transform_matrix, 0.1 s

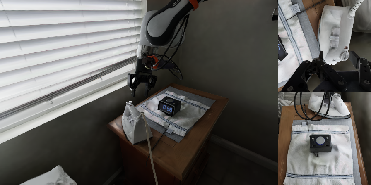R 683 146 166, 3 29 -96, 36 89 29, 64. Camera 313 563 479, 59 -66 -47, -76 -65 -5
matrix: -0.934 0.356 0.032 0.683 0.349 0.890 0.295 0.146 0.077 0.286 -0.955 0.166; gripper: 0.064

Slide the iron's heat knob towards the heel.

matrix: -0.912 0.409 0.025 0.693 0.393 0.858 0.331 0.167 0.114 0.312 -0.943 0.165
